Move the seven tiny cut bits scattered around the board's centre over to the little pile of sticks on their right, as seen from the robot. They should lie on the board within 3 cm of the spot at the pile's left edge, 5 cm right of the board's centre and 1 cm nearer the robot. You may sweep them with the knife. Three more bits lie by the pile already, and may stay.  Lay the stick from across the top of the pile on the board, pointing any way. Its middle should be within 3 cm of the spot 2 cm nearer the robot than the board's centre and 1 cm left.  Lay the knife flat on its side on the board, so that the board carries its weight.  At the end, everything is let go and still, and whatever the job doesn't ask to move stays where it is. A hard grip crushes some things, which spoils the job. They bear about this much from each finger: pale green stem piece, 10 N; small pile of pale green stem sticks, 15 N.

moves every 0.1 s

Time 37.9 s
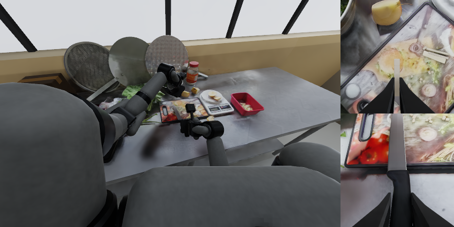C546 R518622348471571565596519522025e552611246 L513607392530585544583500444006e460566304

R499508499
R501505500
R501503500
R501502500
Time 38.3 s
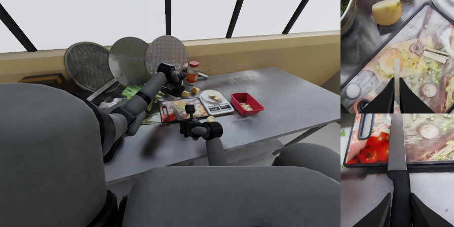C546 R518623348471571565596520521025e551611245 L513607393530585544583500444006e460566304

R501502500
R501502500
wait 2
B502495500
B502490500
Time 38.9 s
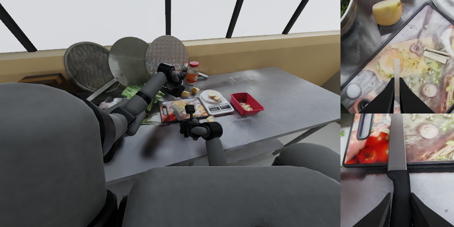C546 R518624348472571565596519521025e551611245 L513606393530585545583500444006e461566304

B503485500
B504482501
B504481500
B503481500
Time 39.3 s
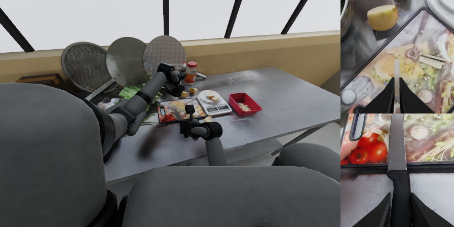C546 R518624348472571565596519521025e551611245 L513606393530585545583500444006e460566304

B503481500
B503481500
B503481500
B503481500
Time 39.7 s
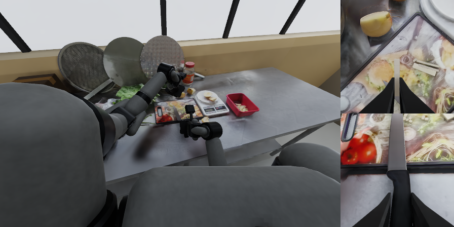C546 R518624348472571565596519521025e551611245 L513606393530585545583500444006e460566304

B503481500
B502481500
B502481500
B502480500
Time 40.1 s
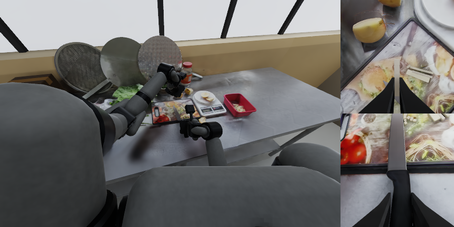C546 R518624348472571565596519521025e551611245 L513606393530585545583500444006e460566304

B503480500
B503480500
B503481500
B502486500
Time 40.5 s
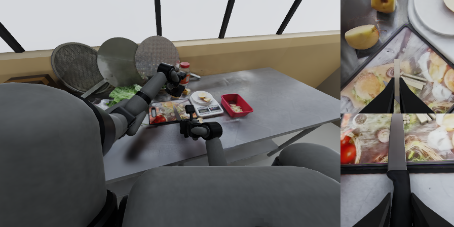C546 R518624348472571565596519521025e551611245 L513606393530585545583500444006e460566304

B501491500
hold
hold
hold
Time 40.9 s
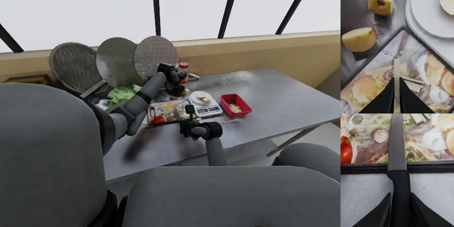C546 R518624348472571565596519521025e552611246 L513606393530585545583500444006e460566304

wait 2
R499489501500495500490 L497500497
R499478503500489500490 L493502493
R500478507503484500490 L490504491
R501484511505482500490 L487507490
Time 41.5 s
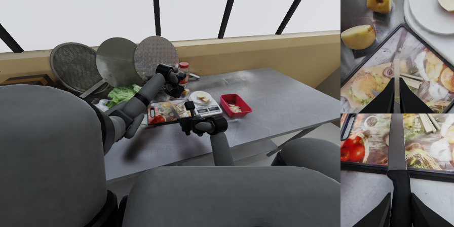C546 R517619349461570560591520536025e559610252 L512607390530584545582500443006e458568303

R500495509504482499490 L488506491500498500500
R500495511504482498490 L489505491
R500496510503482498490 L489506490
R502496511504482498490 L489506490
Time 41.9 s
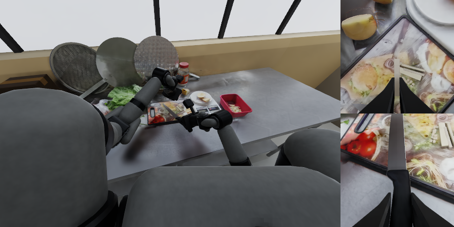C546 R516618352448568551579517559025e576605260 L509608387530584546583501444006e455572299

R501496512504482499490 L489504491
R502497512503482498490 L489505491
R502497512504482498490e539466526 L488505491
R501495511504482498490e535464525 L488505491
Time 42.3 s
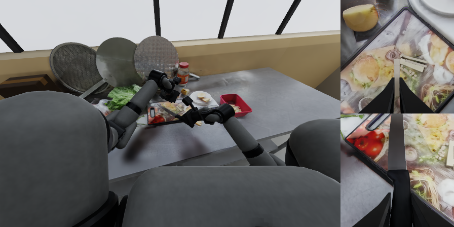C546 R516618356437567540562513577025e590595269 L505609384530584546583501444006e451575297

R500497509503482498490 L489505490
R501496511503482499490 L489506490
R500496511504482499490 L489506490
R502497512504483498490 L488505491
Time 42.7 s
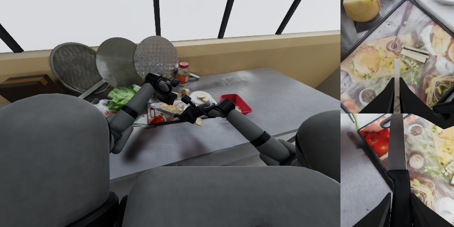C546 R515618359429566524540510591025e597584276 L502611380530584546583501444006e448577293

R500496511504482498490 L489505491500499500500
R500495511504482498490 L489506491
R501495511504482498490 L490509491
R500495511504483499490 L491509493
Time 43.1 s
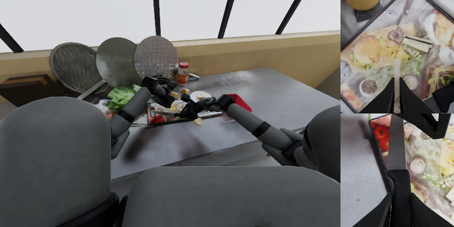C546 R516619363426567509517505598025e598577283 L499613377530584546583501445006e445579290

R500496511504483499490 L493510496
R496495509504483500490 L496510498
R497495507502489500490 L498508498
R497498504501494500490 L500507498
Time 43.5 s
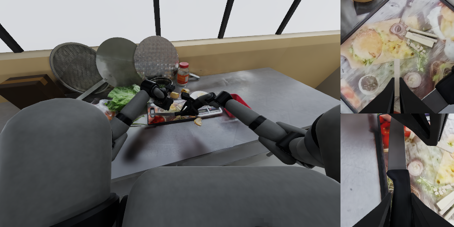C546 R516618366426567498499502600025e595574288 L497616376530584546584501445006e444580288

R497502503502495500490 L500505500
R498505503501494499490 L499505500
R498505503501494499490 L499507500
R497502504502495500490 L499508499
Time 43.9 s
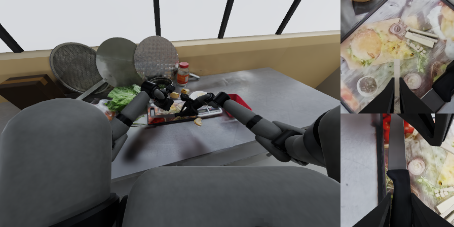C546 R516621367427568493492501600025e593574290 L497618376530583546584501445006e443580288

R497500503501497500490 L499506499
R498498502 L499503500
R498496502 L499502500
R498496501
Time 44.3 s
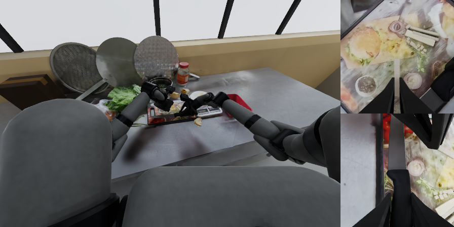C546 R515622367427568493491501600025e592574290 L497618376530584546584501445006e443580288

R499497500
R499497500
R499498500
hold
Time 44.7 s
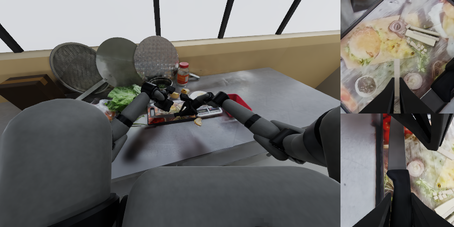C546 R515621367427568493490501600025e592574291 L497619376530584546584501445006e443580288

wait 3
R500501501 L499504500
R500504501501499501490 L499508500
R500503501 L499507499
R501503500 L499506499
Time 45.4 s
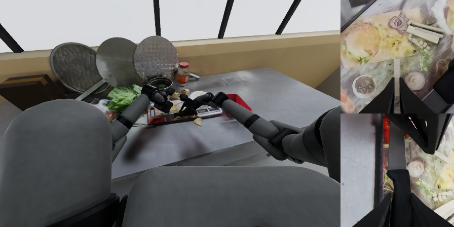C546 R515622368427568492489499599025e591575291 L497622376529584546584501445006e443581287

R500503500 L500505501500501499500
R500504500 L500507500
R500504500 L498506500
R500505500 L499505500
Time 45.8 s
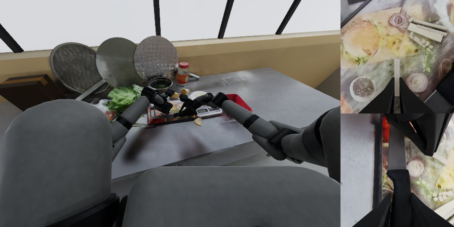C546 R515623368427568492489499599025e591575291 L497624376530583546583500445006e442581287

R501505500 L500506500
R501504500 L500505499
R500502500
hold
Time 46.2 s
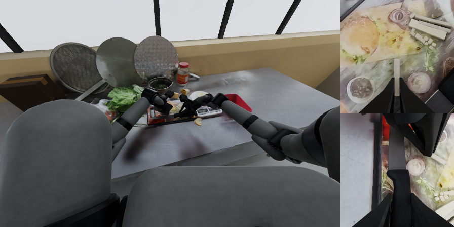C546 R515624368427568492489499599025e591575291 L496626376530584546583500445006e442581286

L501498500
L501498500
hold
hold
hold
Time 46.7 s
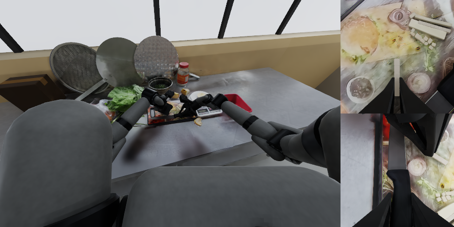C546 R515624368427567492489500599025e591575291 L496626376530584546583500445006e442581286

hold
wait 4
R501499500500500500519 L500499500500500500518
R500499500500500500519 L500499500500500500518
R500499500500500500518 L500499500500500500512
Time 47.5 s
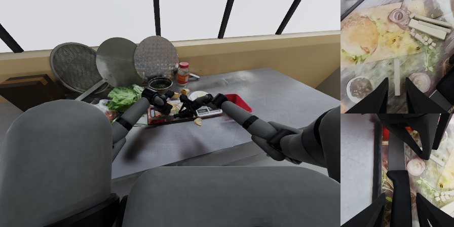C546 R515624368426567492489499599041e591575291 L496626376530584546583500445022e442581286

hold
hold
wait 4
R501487500 L500487500
R501474499 L499475500
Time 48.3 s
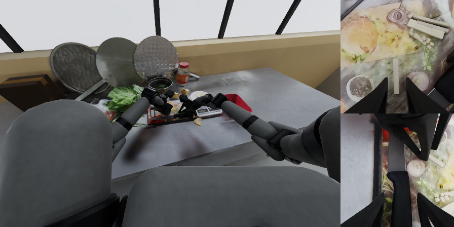C546 R514622367426567492489500599042e591575291 L497624375531584545583499444023e442581286

R506462495 L496464497501500499500
R515459493 L492458496503499499500
R524460488 L487457492
R527462483 L485458489502500499500
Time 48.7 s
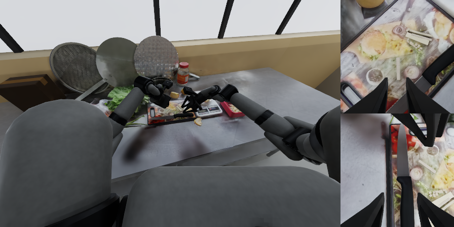C546 R519607364426567492489499599042e599569288 L494607373533582548583499444023e440580286

R519477489 L491477492
R509493496 L496494496
R501500498 L499505497
R500500497 L499503498
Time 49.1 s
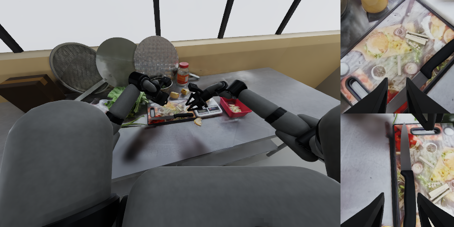C546 R523603363427568493489498599042e603566286 L492603372533581549583500444023e439579286

R500500498 L499502499
L499501499
hold
hold
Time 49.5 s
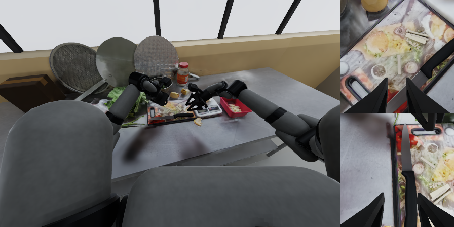C546 R523603362427568493489499599042e603566286 L492603372533581549583500444023e439579285

hold
hold
hold
hold
